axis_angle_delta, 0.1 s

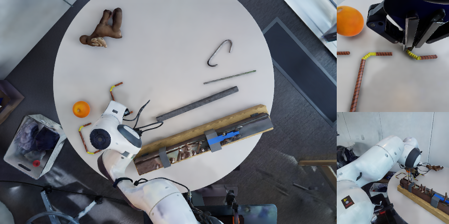R 614 471 16, 13 5 -99, 33 -94 0, 8. Camera 757 231 1100, -13 1 -99, 1 -100 -1

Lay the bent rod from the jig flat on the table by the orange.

position: 0.0 -0.1 0.3; rotation: -0.25 0.68 -0.68 0.3; gripper: 0.0
